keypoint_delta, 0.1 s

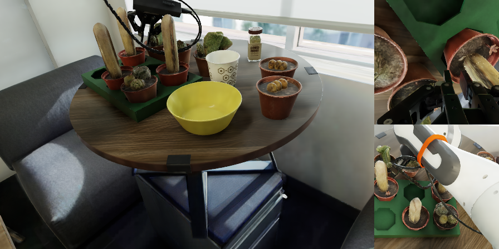R -175 270 880, -35 91 21, -93 -31 -20, 18. Camera 379, -7 59 80, 99 11 0

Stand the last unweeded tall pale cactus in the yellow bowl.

R503499498507503495498500495
